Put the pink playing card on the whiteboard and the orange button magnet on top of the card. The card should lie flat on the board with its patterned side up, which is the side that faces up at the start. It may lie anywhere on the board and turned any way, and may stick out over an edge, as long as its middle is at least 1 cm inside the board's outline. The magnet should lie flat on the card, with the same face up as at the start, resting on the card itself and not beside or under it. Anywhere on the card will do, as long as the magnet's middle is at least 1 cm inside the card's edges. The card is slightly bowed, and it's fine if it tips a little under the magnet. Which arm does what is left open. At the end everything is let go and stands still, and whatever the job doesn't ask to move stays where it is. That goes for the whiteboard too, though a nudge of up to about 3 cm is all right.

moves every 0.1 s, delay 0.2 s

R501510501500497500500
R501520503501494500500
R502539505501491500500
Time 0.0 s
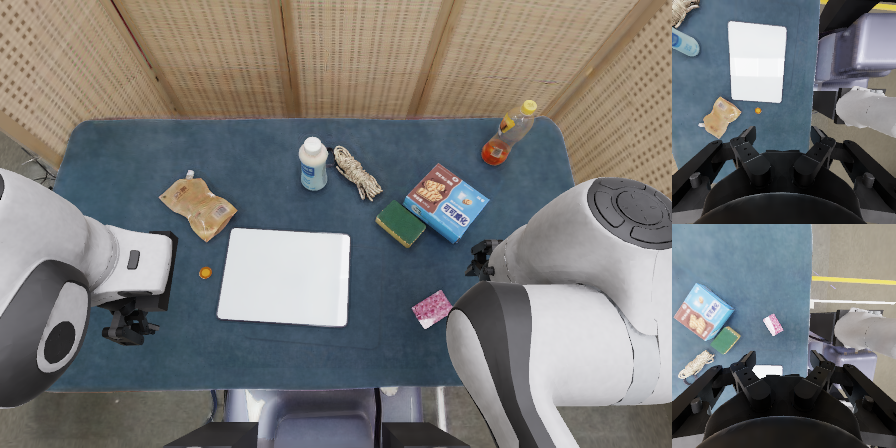C568 R556646276501600495501495400085e556557161 L432644277502600497502497400085e430557161

R503556506500489500500
R505575507499487500500
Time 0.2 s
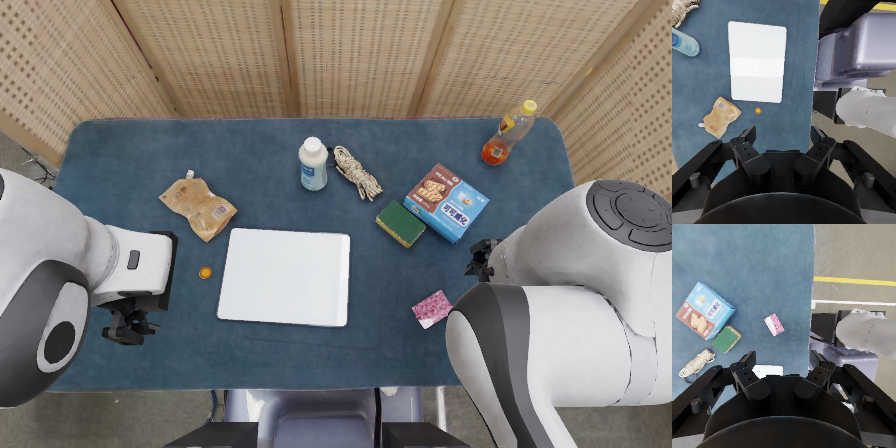C568 R556647276501600496503496400085e556557161 L432644277502600497502497400085e430557161

R506588509498485500500
R507595510498484500500
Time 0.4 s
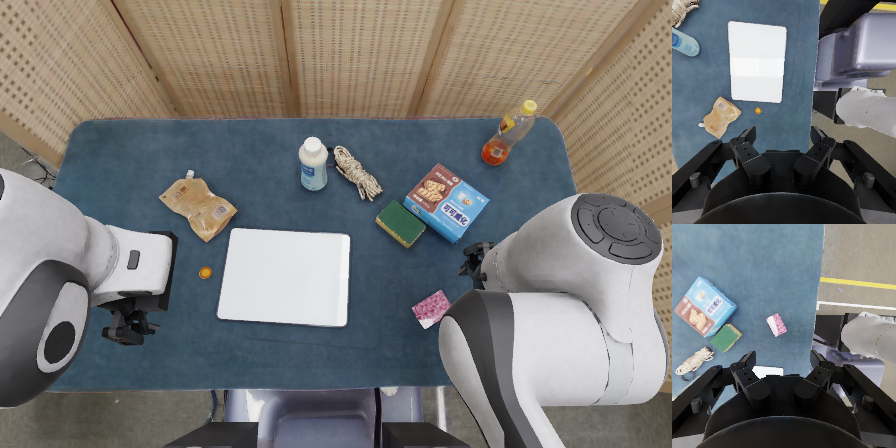C568 R556654277501600498508498400085e557556164 L432644277502600497502497400085e430557161

R507598510498484499500
R507596509498483499500
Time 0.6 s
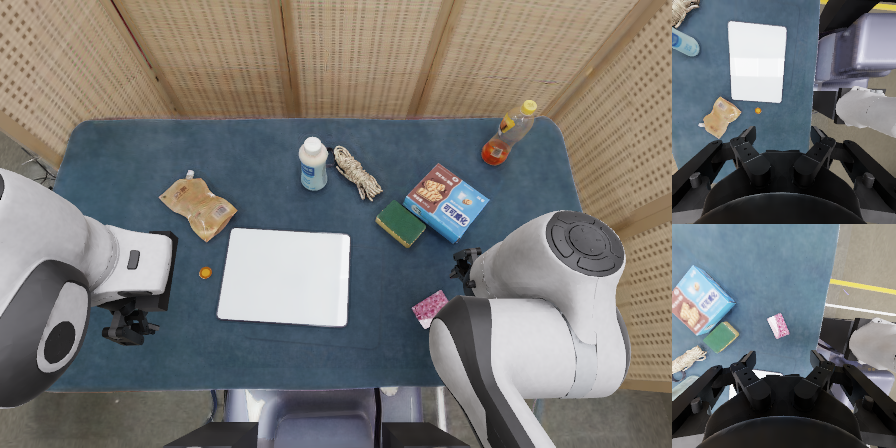C568 R557665279500600499515499401085e557553171 L432644277502600497502497400085e430557161

R507594509497483499500
R506585507497483499500
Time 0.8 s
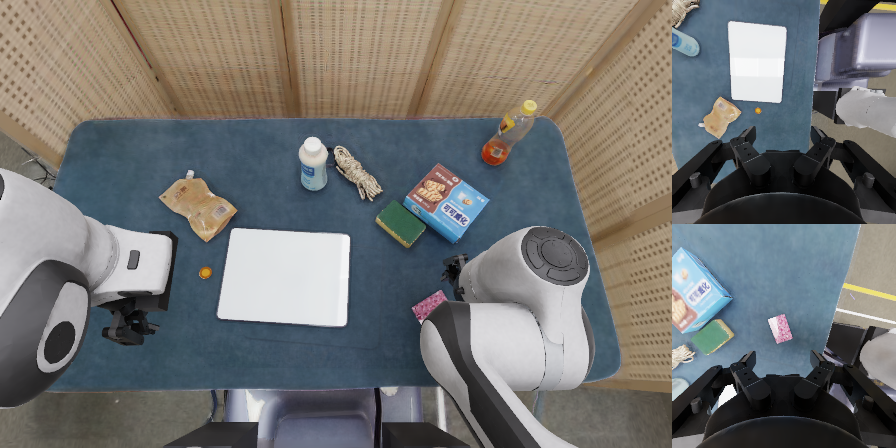C568 R558679280500600500522500402085e557551182 L432644277502600497502497400085e430557161

R505577506498484499500
R504564505498485500500
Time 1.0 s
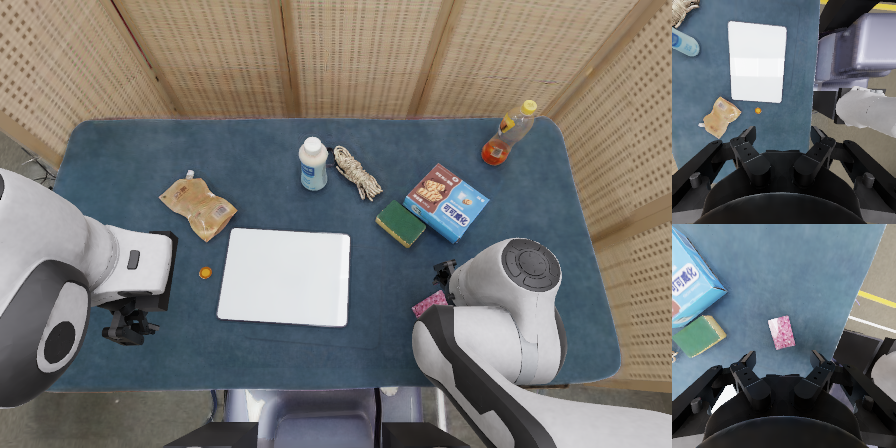C568 R558691282500600501529501404085e558549196 L432644277502600497502497400085e430557161

R503553506499486500500
R502540506499487500500
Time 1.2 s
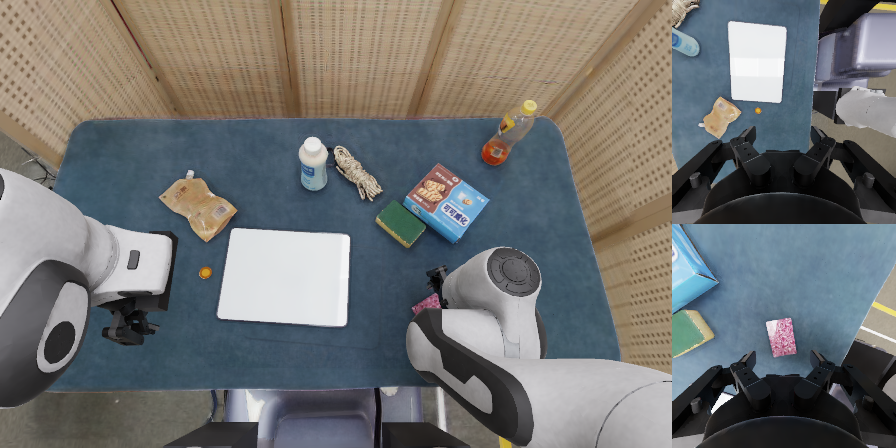C568 R559702282501600500537500407085e557551210 L432644277502600497502497400085e430557161

R501532506499489500500
R500524505499493501500
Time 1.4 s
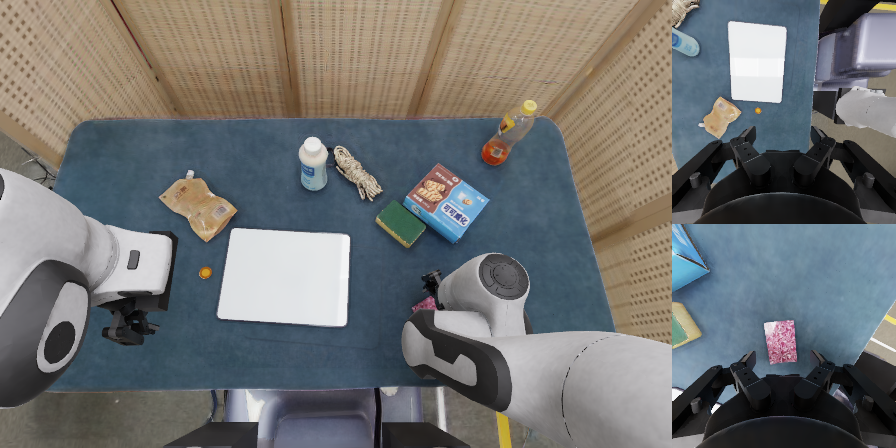C568 R559709282501600500543500410085e557553219 L432644277502600497502497400085e430557161

R499519504500496501500
R501515503
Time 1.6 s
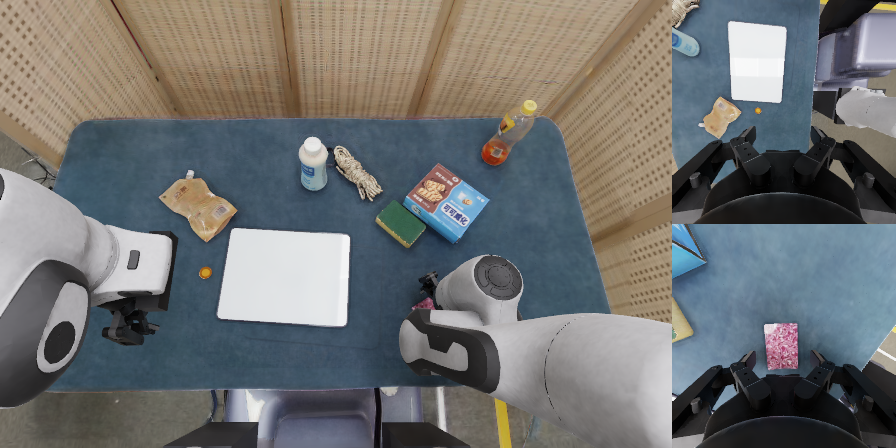C568 R559713282501600500548499412085e556555225 L432644277502600497502497400085e430557161

R502513502
R503510501
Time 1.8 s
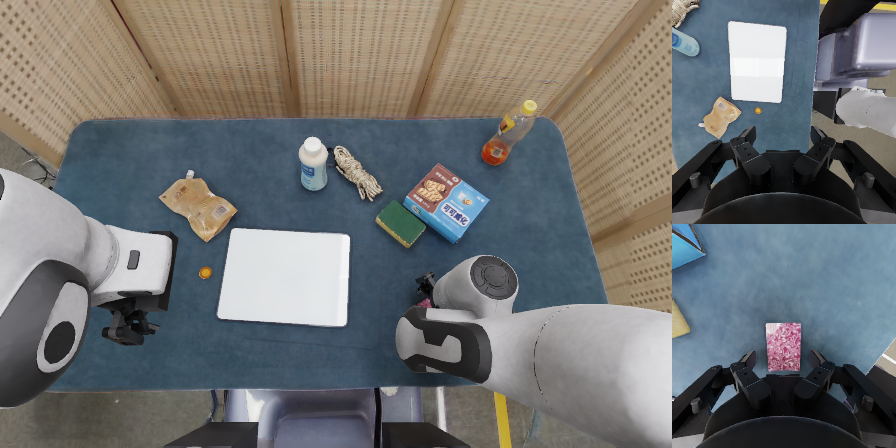C568 R559715283500600500550500413085e556556228 L432644277502600497502497400085e430557161

R503509501
R503508501
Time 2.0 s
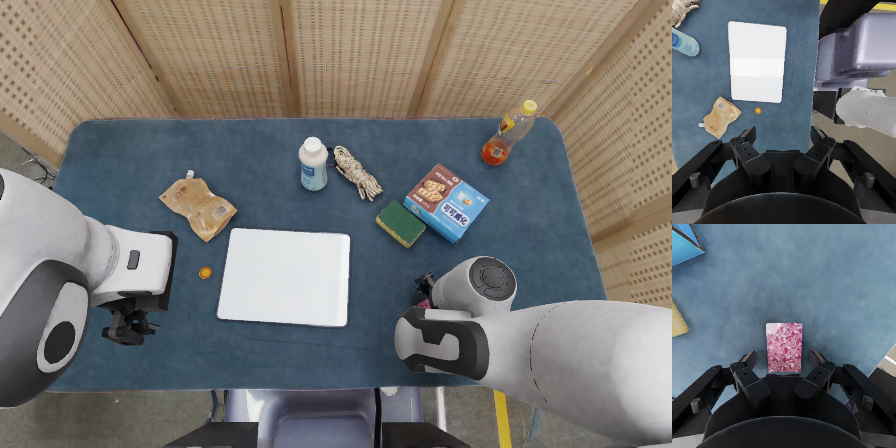C568 R559716283500600500550500413085e556556229 L432644277502600497502497400085e430557161

R503507501
R503507501
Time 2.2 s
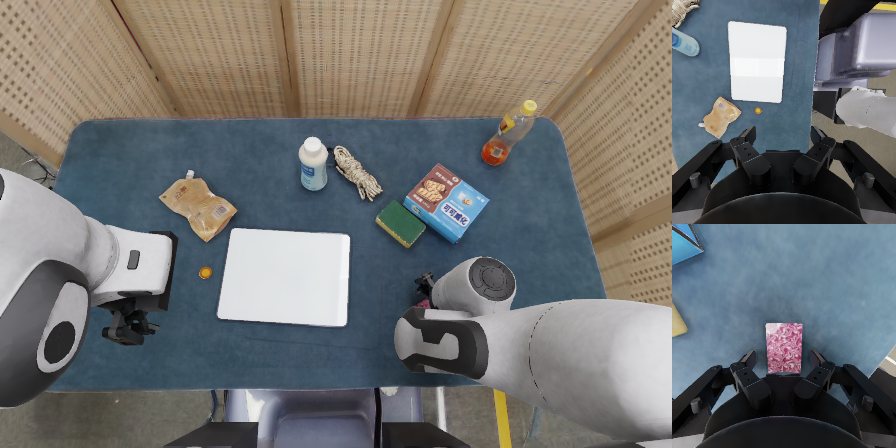C568 R559716283500600500550500414085e556557229 L432644277502600497502497400085e430557161

R503507501
R503507501
R502505501
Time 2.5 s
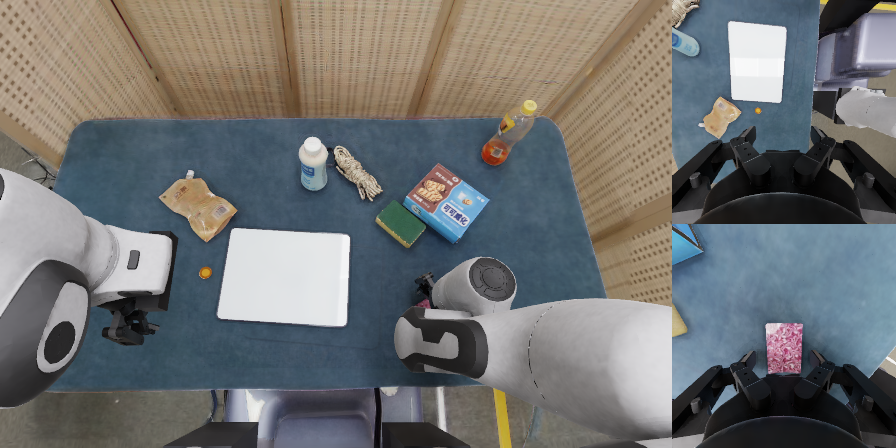C568 R559716283500600500550500414085e556557230 L432644277502600497502497400085e430557161

R501503501
hold
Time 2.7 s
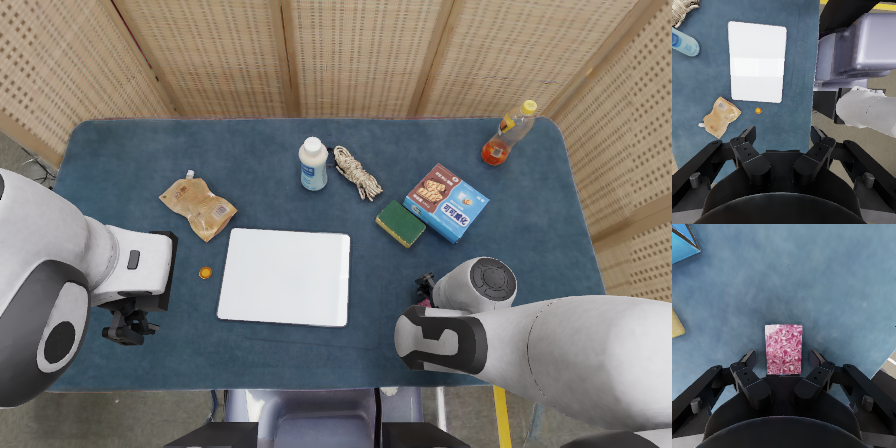C568 R559717283500600500550500414085e556557231 L432644277502600497502497400085e430557161

hold
R499498500
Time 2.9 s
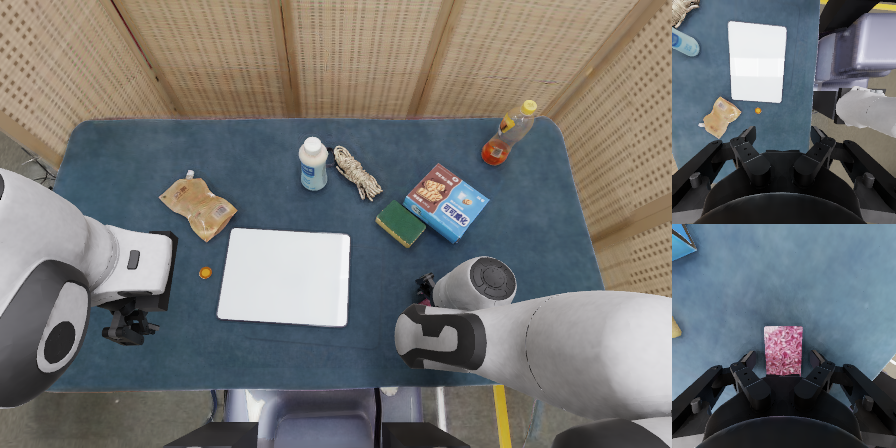C568 R560718283500600500550500414085e557558232 L432644277502600497502497400085e430557161

R499498499
R500498499
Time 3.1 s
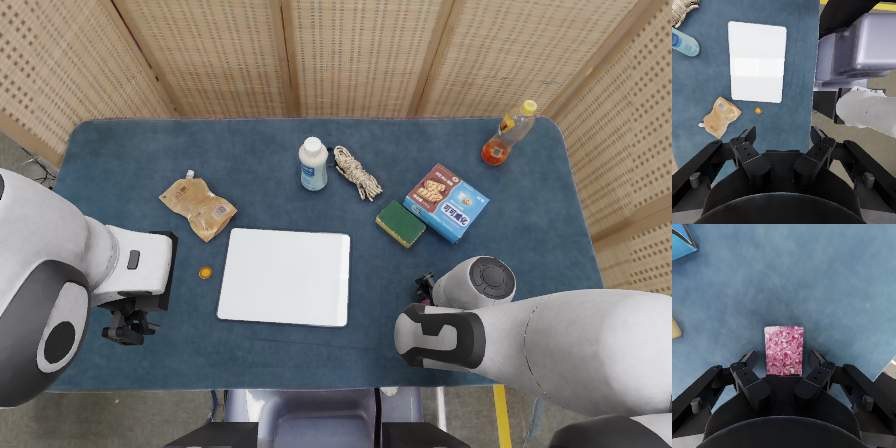C568 R560718283500600500550500414085e557558232 L432644277502600497502497400085e430557161

R500498499
R500498499
R500498499
R500498499
R500498499
R500498499
R500498499
R500498499
R500498499
R500498499
R500498499
R500499498
R500499498
R500500498
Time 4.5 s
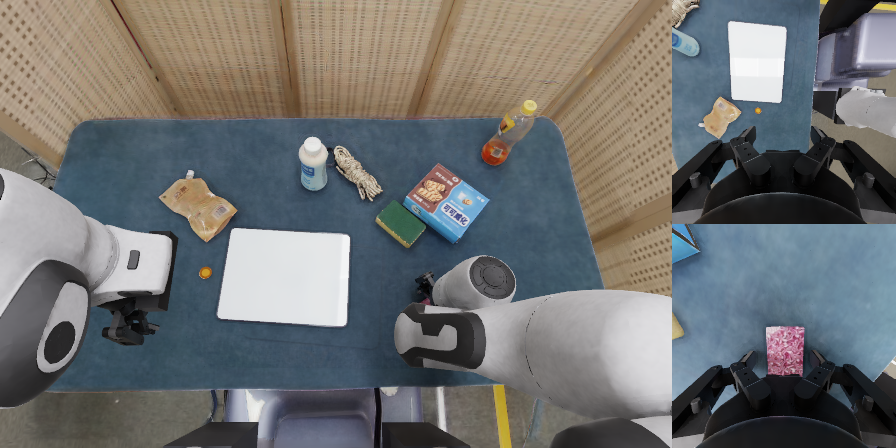C568 R559718284500600500550500414085e557558232 L432644277502600497502497400085e430557161

R500500498499500500460
R500500499499500500460
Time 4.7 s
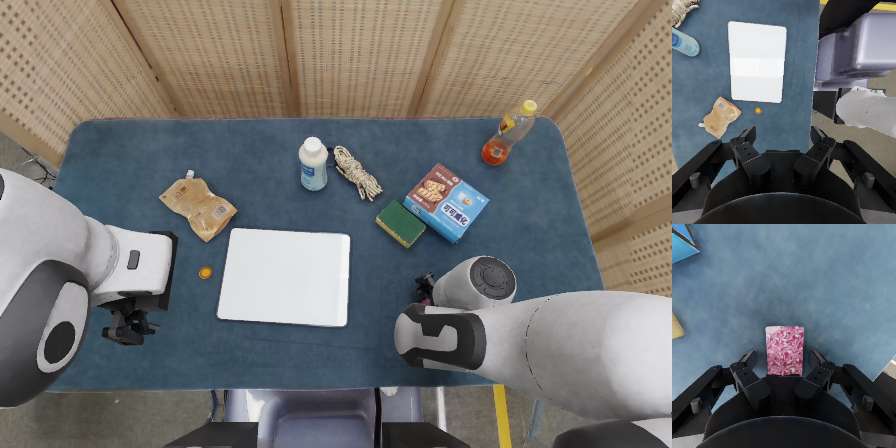C568 R559718283500600500550500414085e557558232 L432644277502600497502497400085e430557161

R500500500499500500460
R500500500499500500460
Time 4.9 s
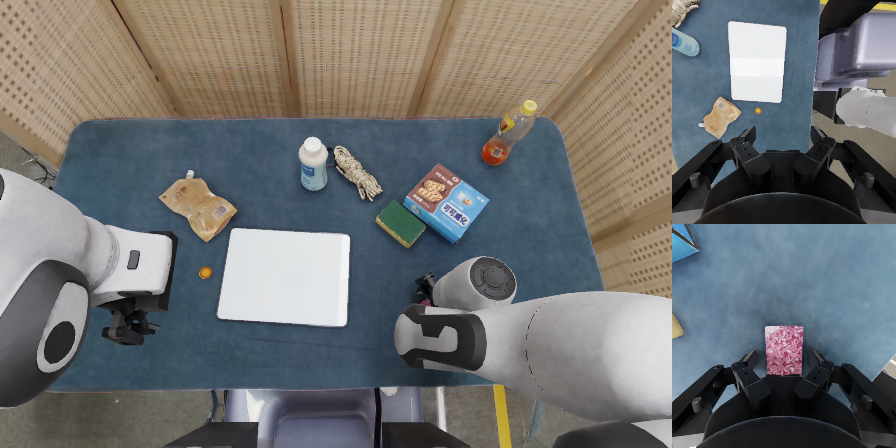C568 R559718283500600500550500414075e557558231 L432644277502600497502497400085e430557161

R499500499499500500460
R499503498498500500460
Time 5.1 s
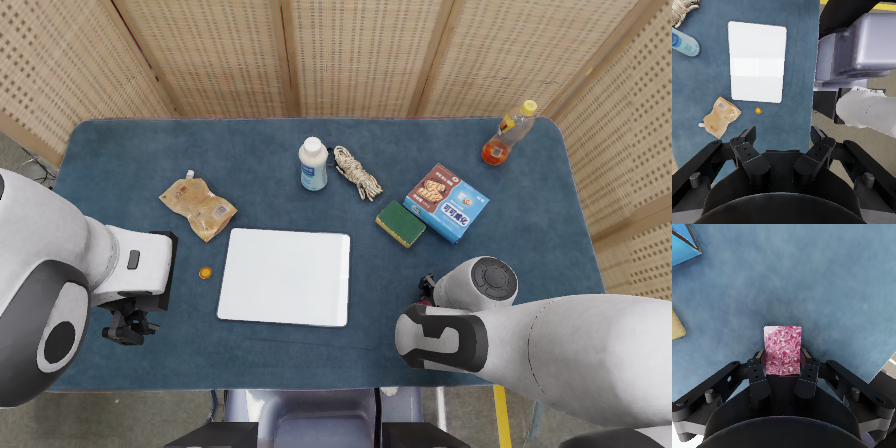C568 R560717284500600501550501414052e557557231 L432644277502600497502497400085e430557161

R499503498498500500460
R499503499
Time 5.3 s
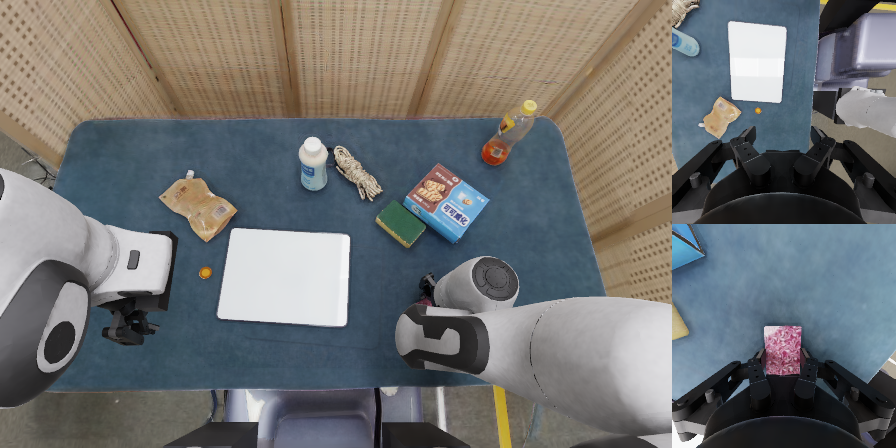C568 R560716283500600501550501414052e557557230 L432644277502600497502497400085e430557161

R499503499
R499503499
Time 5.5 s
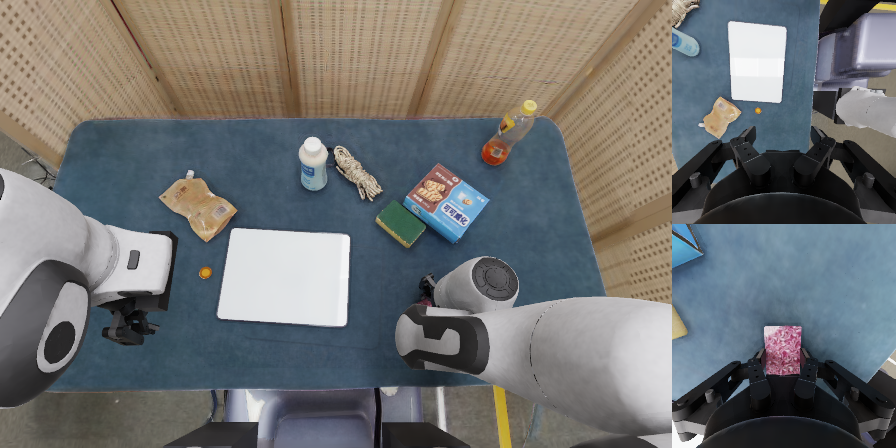C568 R560716283500600501550501414052e557557230 L432644277502600497502497400085e430557161

R499503500
R499502501
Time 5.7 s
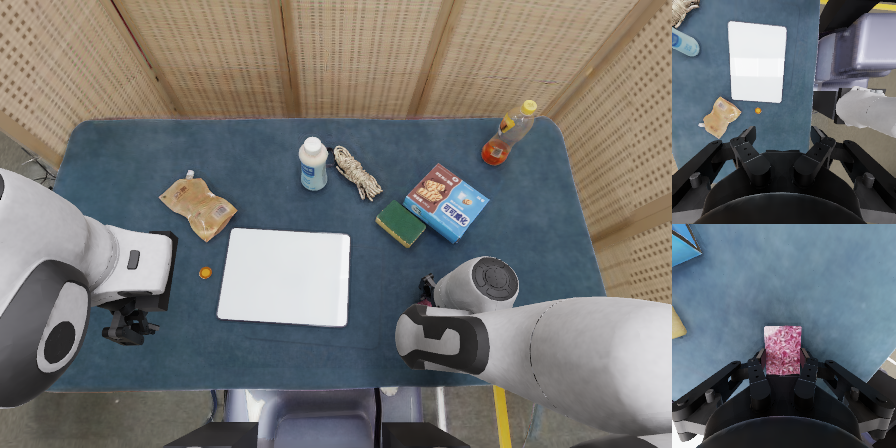C568 R560717283500600500550500414052e557557230 L432644277502600497502497400085e430557161

R499502502
R499502502
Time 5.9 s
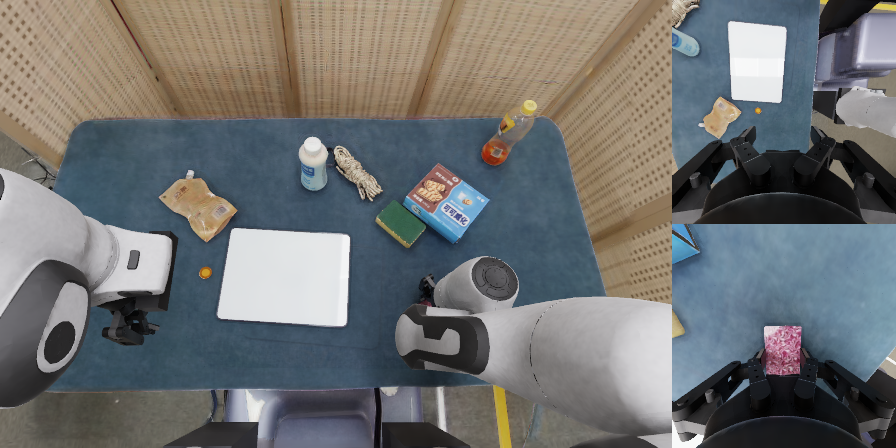C568 R560717283500600500550500414052e557557230 L432644277502600497502497400085e430557161

R499502502
R500502502
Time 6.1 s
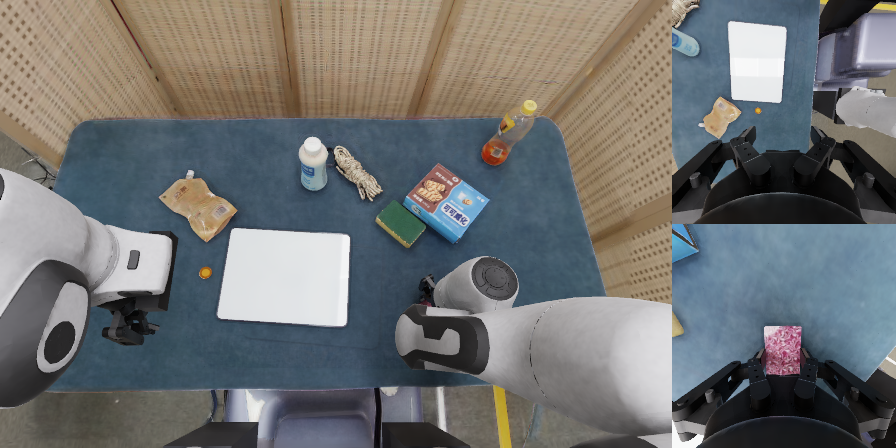C568 R559717282500600499550500414052e557557230 L432644277502600497502497400085e430557161

R500502502
R500502502
R500502502
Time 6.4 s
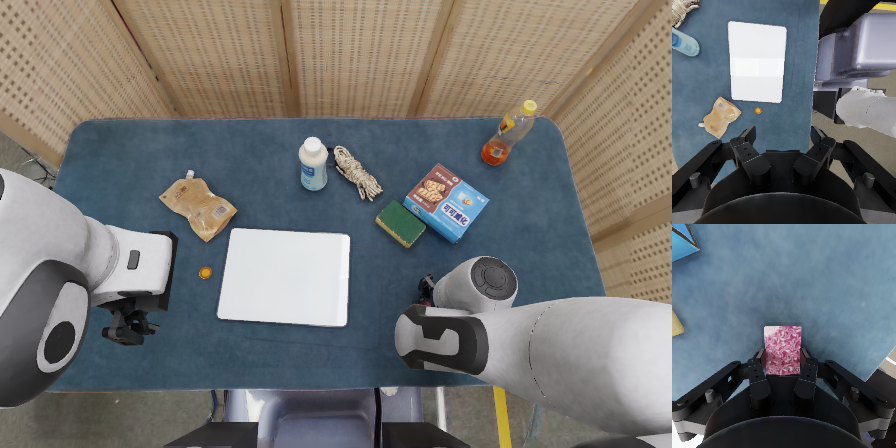C568 R559717283500600499551500414052e556557230 L432644277502600497502497400085e430557161

R500502501
hold
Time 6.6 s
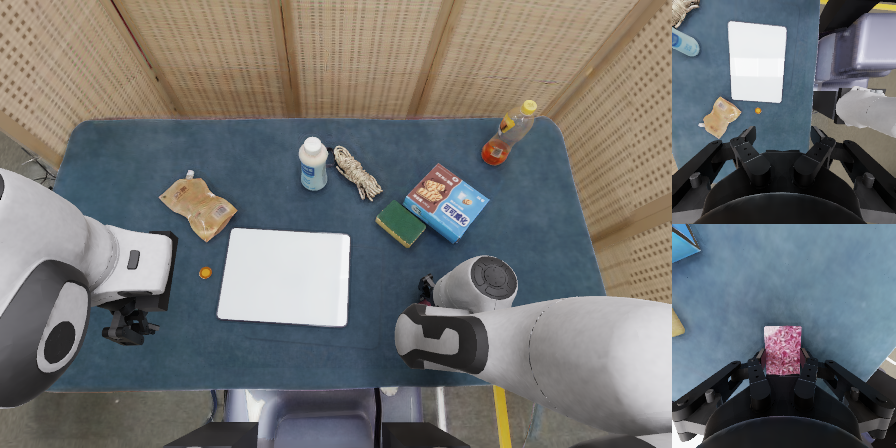C568 R559717283500600500551500414052e556557230 L432644277502600497502497400085e430557161

hold
hold
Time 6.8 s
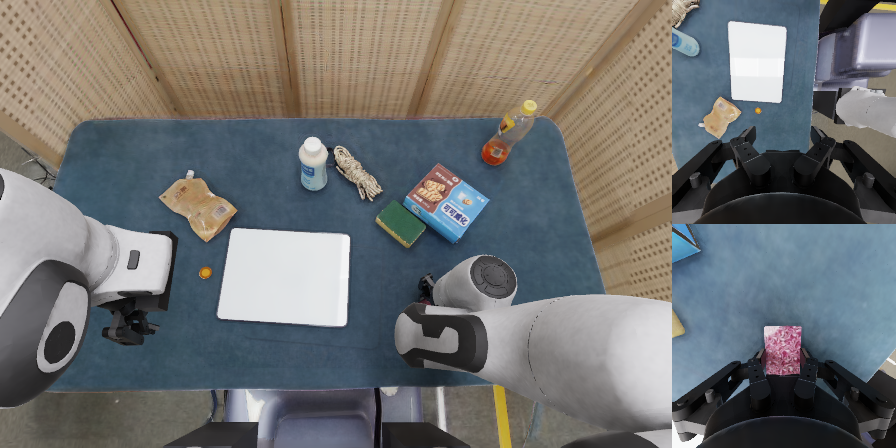C568 R559717283500600499551500414052e556557230 L432644277502600497502497400085e430557161

hold
R499494500
R499486500
R490474503
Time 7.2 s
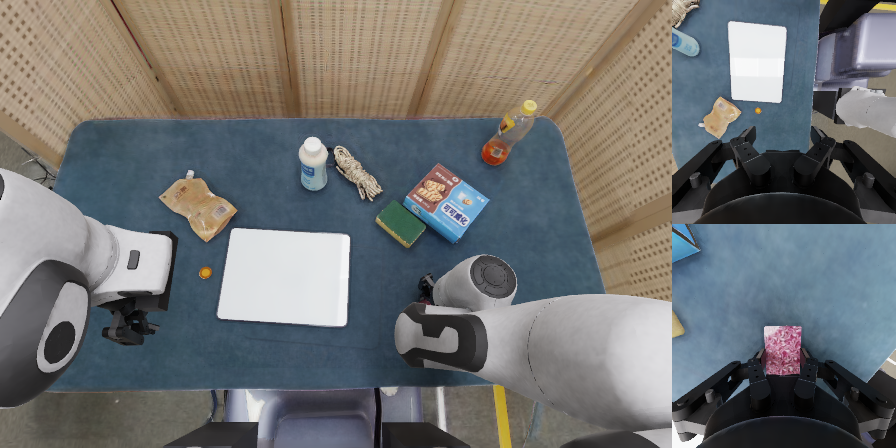C568 R559717283500600499550499414052e556557230 L432644277502600497502497400085e430557161

R482461506
R460457512
